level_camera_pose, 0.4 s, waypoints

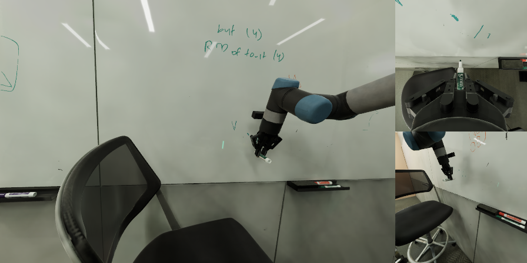R 278 181 650, -5 94 33, 99 0 17, 17. Camera 399, 1 16 99, 100 -6 0
R569545413495594533599500517017

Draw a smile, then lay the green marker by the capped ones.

R570542424495594533599500516000
